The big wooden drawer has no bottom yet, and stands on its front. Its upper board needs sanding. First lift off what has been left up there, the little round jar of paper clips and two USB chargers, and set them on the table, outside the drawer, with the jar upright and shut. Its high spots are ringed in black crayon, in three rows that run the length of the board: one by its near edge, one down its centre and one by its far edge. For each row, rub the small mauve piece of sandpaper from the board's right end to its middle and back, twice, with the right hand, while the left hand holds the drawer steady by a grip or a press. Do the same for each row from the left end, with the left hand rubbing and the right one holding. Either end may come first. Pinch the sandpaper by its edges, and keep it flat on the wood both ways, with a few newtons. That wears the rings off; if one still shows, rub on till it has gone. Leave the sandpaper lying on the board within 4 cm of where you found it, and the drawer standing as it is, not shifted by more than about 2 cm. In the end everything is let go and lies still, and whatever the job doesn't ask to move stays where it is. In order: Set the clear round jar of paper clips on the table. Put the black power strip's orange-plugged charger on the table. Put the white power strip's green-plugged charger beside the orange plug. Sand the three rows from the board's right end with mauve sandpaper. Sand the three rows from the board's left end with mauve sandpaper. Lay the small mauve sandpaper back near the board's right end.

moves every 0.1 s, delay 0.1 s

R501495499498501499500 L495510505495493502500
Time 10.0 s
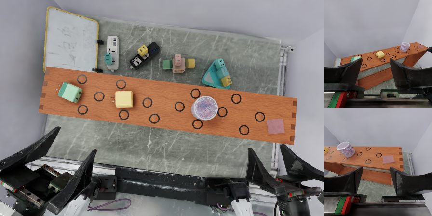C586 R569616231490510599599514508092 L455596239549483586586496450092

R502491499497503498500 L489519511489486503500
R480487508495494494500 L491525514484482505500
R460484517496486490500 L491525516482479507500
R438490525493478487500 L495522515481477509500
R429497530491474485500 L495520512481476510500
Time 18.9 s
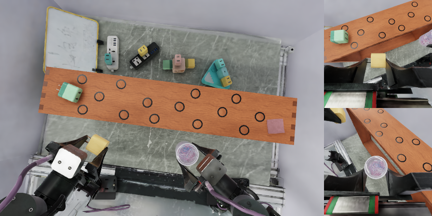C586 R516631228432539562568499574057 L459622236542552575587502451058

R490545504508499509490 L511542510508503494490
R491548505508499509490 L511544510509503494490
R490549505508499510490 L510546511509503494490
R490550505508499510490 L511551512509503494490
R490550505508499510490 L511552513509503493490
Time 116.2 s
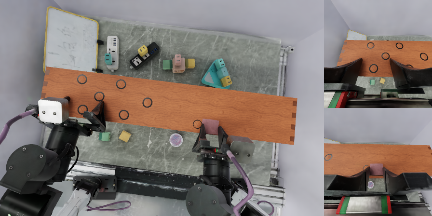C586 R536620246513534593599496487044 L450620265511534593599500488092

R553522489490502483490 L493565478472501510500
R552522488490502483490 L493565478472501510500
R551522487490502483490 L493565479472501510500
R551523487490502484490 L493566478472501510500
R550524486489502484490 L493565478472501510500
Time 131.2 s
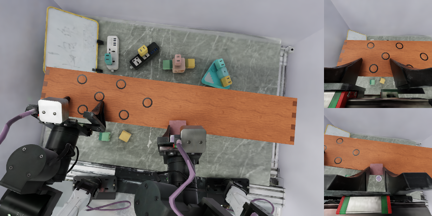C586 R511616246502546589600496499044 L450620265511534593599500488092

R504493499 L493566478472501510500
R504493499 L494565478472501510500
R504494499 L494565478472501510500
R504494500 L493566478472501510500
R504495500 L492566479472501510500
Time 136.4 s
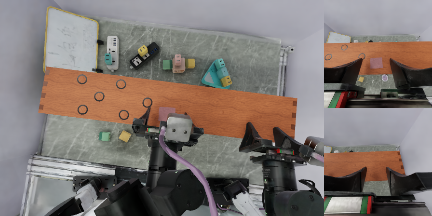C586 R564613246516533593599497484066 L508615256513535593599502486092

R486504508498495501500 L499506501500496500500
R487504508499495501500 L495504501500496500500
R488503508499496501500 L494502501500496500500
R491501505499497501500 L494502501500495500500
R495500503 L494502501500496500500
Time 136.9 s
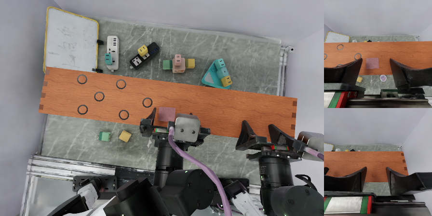C586 R562614248513535593599498487066 L509616256513535593599502486092

R498498501 L494503501500496500500
R500496499 L495504501500496501500
R501495498 L495504501500497501500
R502495498 L497504500
R502496498 L498504500
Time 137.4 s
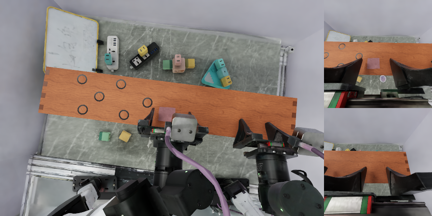C586 R561615248512536593599498489066 L508615256510534594599501490092

R502497498 L499504500
R501498499 L500504500
R502499499
R502499499
R502501499
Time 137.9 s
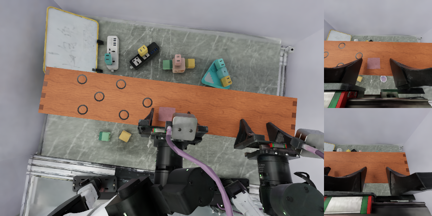C586 R561614248511535593599498488066 L508617256509535593599502490092

R501501499 L500498500
L500498500
R501501499 L500498500
R502501499 L500498500
L500498500
L500498499
L500498499
L500498499
L500498500
L500498500
L500498500
hold
L498500498500500500484
L496502497500499500484
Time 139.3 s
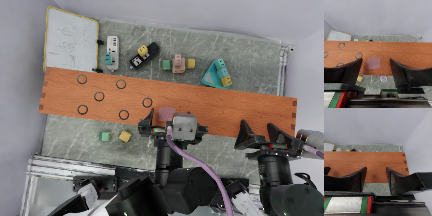C586 R561614248512535593599498488066 L508617256508535593599502490088

L496502497500499500488
L495501496500498499488
L494500496501497498489
L494501496501497498489
L494502497501497498500
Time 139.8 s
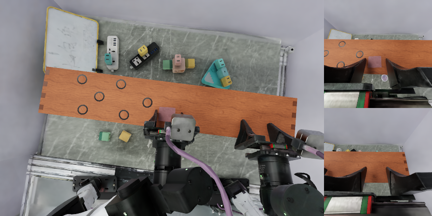C586 R561614248512535593599498488066 L506620255507536593599504490065

L496499499502497497500
L497500500502497498500
L498500500502498498500
hold
L499501500
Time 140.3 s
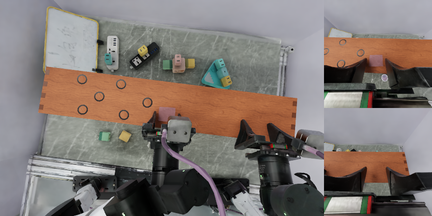C586 R561614248512535593599498488066 L505620254507535593600502491062

hold
L499502500
L500500500500500500500
hold
hold
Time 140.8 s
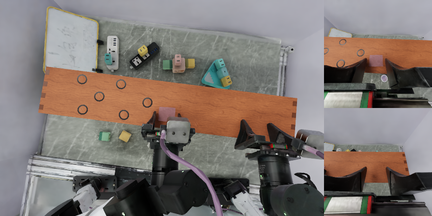C586 R561614248512535593599498488066 L505620254507534594600502492062

hold
L499500500500499500500
hold
L499501500
L499502500
L499502500
L499503500
L499504500
L499504500
L499505500
L499505500
L500500500500500500500
hold
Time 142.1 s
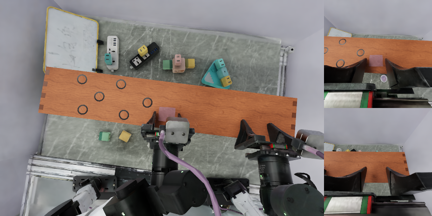C586 R561614248512535593599498488066 L505620254507534594600501492062

hold
hold
L500499500
L499498500
L499498500
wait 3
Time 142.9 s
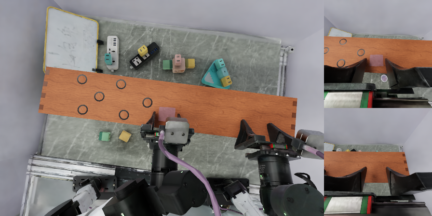C586 R561614248512535593599498488066 L505620254507534594600501492062

hold
hold
hold
L501502501
L501502501
L502502500
L502502500
L501501500
L501502501
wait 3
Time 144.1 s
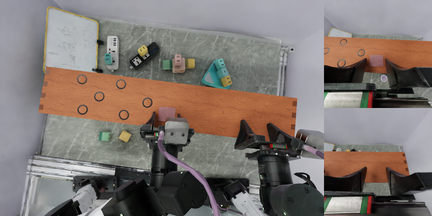C586 R561614248512535593599498488066 L505619254507534594600501492062

hold
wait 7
L500500500500500500488
L501500500500500500488
L501500500500500500486
L500500500500500500493
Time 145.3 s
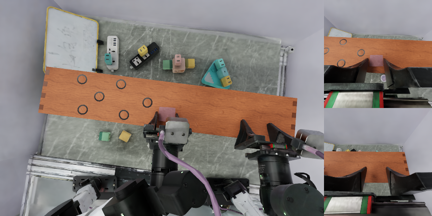C586 R561614248512535593599498488066 L505619254507534594600501492049

L500499500500500499495
hold
hold
hold
L500499500500500500484
L500499500500500500484
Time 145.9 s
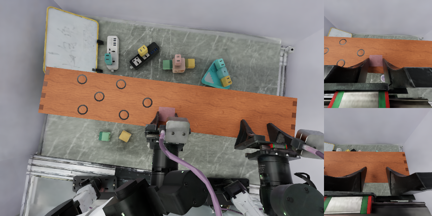C586 R561614248512535593599498488066 L505620254507534594600501492044

L500499500500500499486
L500499500500500500486
L500500500500500500486
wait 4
R499502502502500501500 L499493500500502500490
R498504504504500502500 L499486501500504500490
R498508503503500502500 L485480509502507498490
R499506500504500502500 L472478517503509497490
